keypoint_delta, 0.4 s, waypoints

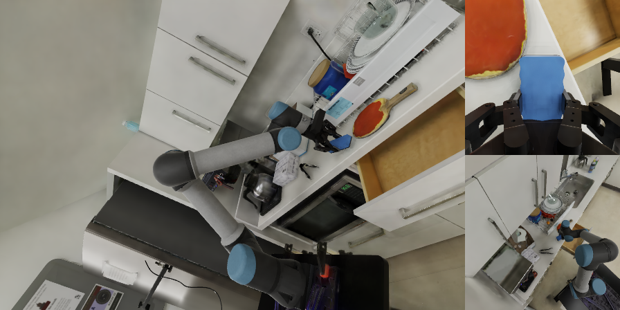R -38 495 873, -1 100 0, -81 0 -59, 45. Camera 539, -30 15 94, 46 89 0

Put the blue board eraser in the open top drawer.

R523461430466499480537500521
